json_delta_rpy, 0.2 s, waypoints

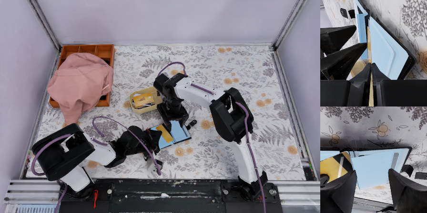R 269 -36 28, -7 5 -100, 41 -91 -8, 50. L 225 28 37, 35 -78 -51, -25 45 -86, 2. Camera -173 8 964, 50 2 -87, 1 -100 -2

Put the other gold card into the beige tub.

{"right": {"position": {"x": 10.6, "y": -15.3, "z": -8.7}, "rotation": {"roll": -3.5, "pitch": -2.6, "yaw": 0.1}}, "left": {"position": {"x": -0.8, "y": 7.1, "z": 17.8}, "rotation": {"roll": -1.1, "pitch": -2.1, "yaw": -0.5}, "grip": 0.00}}
